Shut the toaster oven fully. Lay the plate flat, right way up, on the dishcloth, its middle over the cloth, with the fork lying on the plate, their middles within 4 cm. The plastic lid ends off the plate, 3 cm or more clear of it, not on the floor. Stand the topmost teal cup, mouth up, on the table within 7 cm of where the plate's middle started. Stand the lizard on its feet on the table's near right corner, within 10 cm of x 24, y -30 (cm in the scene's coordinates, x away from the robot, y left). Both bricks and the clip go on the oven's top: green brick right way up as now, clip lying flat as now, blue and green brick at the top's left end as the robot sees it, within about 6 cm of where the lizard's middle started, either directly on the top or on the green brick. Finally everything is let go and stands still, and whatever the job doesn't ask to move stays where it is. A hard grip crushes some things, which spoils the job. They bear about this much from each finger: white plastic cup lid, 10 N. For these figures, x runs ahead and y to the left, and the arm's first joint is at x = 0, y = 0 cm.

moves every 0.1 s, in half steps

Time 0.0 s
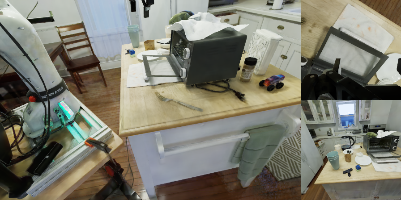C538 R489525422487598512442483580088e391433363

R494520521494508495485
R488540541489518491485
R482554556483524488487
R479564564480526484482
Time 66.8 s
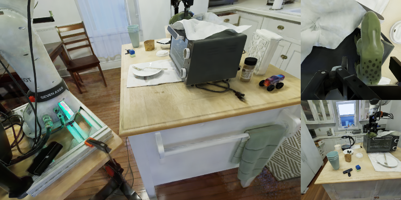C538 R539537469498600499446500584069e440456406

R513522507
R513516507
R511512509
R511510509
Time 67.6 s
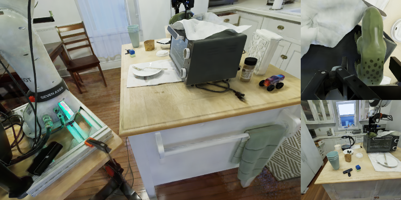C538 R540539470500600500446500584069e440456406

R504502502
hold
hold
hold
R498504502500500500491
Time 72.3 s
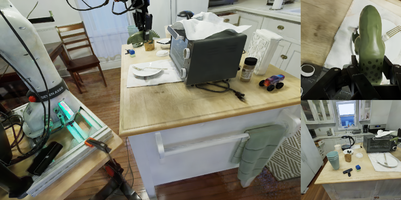C538 R490547422498600501453499588042e396433369

R501534412
R502524426
R502526424498500496490
R502528422
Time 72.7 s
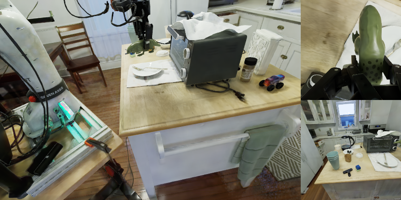C538 R490554412498600500454499589042e396433367

R501534414499500494490
R501526428
R500528426
R500528424498500496490
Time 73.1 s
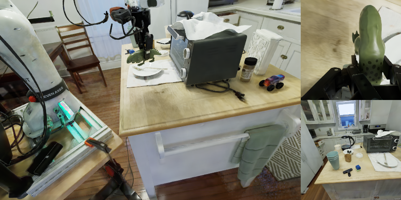C538 R490560403498600500455499589042e396433366

R501534414
R503526428
R504530424
R506534422498500496490
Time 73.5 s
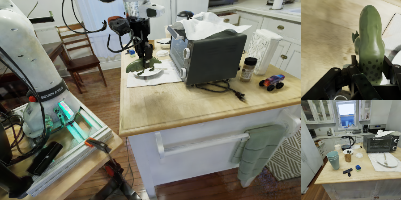C538 R489566392499600501456498590042e396433365

R507542412
R506536426
R506540426
R508544426496498498490
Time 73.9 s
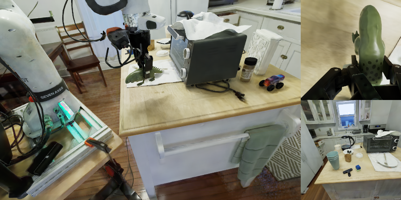C538 R488572383499600502457498590042e399433365

R508552418
R507540432
R508546445496500500490
R510546459
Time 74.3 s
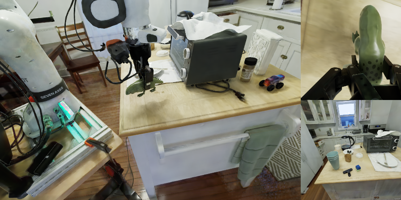C538 R488579374500600501458499591042e404434367

R509548467
R509546471
R511540475
R510532479
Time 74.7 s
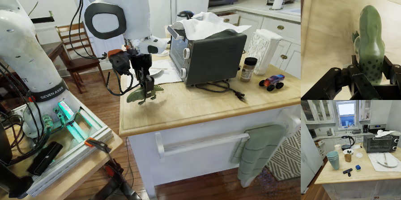C538 R488585371499600500458499591042e411435370

R512524483
R511518487
R513516491
R513516493
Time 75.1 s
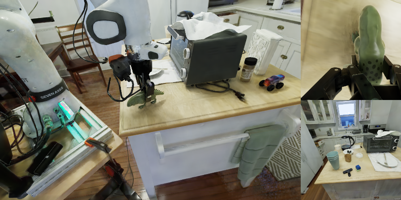C538 R488589369499600500458500591042e415436372

R513516495
R513512495
R515506495
R514500497
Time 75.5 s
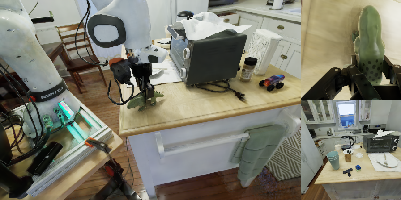C538 R488592369499600500458500591042e418436374

R516496498
R516494500
R516494500
R514496499
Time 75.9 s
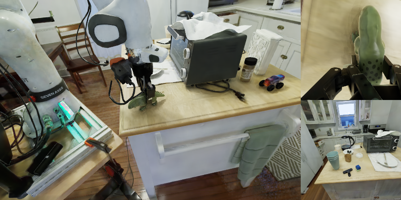C538 R489592369500600500458500591042e418436374

R508498499
hold
hold
hold
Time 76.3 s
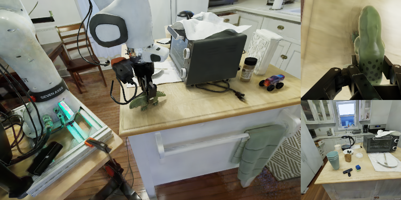C538 R490591369500600500457500590042e418437374

hold
hold
hold
R498500502500502500524
R498500502500502500524
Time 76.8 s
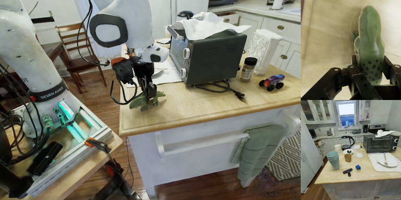C538 R490592369500600500457500590045e419437374

R498500502500502500524
R498500502500502500518
R498500502500502500509
hold
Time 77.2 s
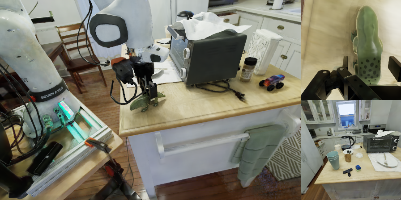C538 R490592369500600500457500590066e419437374

hold
hold
hold
hold
hold
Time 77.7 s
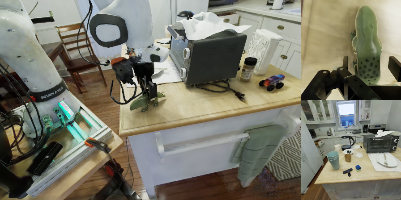C538 R490592369500600500458500591066e418437374

hold
R498452500
R498404500
R493384525
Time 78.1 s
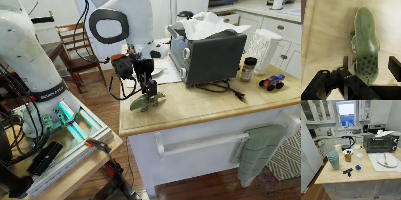C538 R489589369499600498458501591066e416436373

R487378549
R478412572
R469450585
R464480593
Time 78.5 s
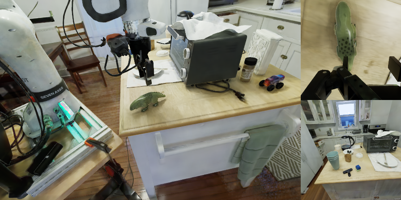C538 R488575380501600501459500591066e400433365

R469496569
R471500565498496502500
R475500568
R474498580
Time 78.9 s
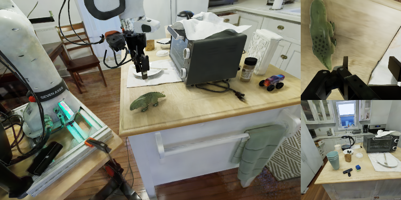C538 R484575392500600500458500591066e399433366

R479498566
R478498572
R478500574
R475500586
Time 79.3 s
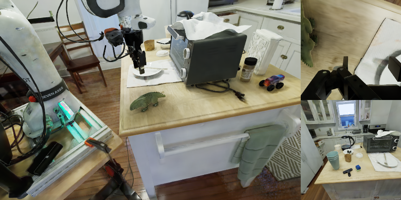C538 R481575403500600500457500590066e399433368

R481502568
R482504573500498500495
R484504575500498500495
R485506587
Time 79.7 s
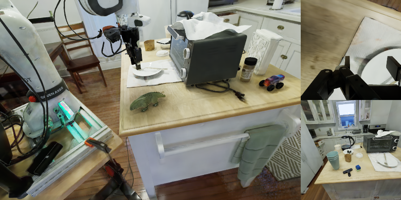C538 R477575414500600500456500590061e400433370

R492506574
R494506576
R496508580
R492508592
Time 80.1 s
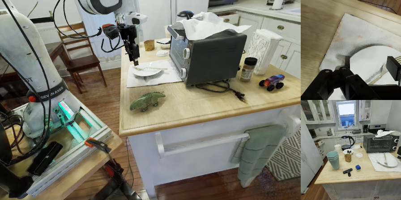C538 R474575425500600500456500590061e401433374

R496508576
R494508580
R493510582
R490508593500498500500
